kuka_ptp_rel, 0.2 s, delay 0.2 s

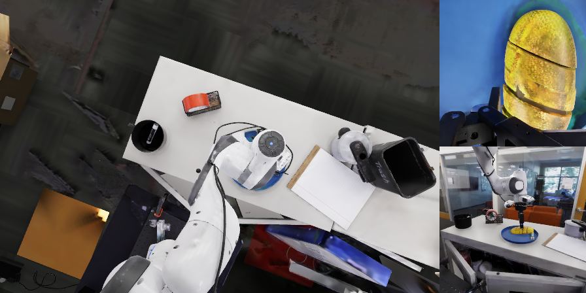R joints -5 20 -7 -119 -3 141 49, 585 -138 51, 3 -7 -100, 87 50 -1, 87. Camera 487 -8 1003, 4 2 -100, 44 -90 0

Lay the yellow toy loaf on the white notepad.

PTP_REL {A1 -0.03, A2 0.59, A3 0.01, A4 -0.03, A5 0.07, A6 0.62, A7 -0.03}
GRIP(87.8)
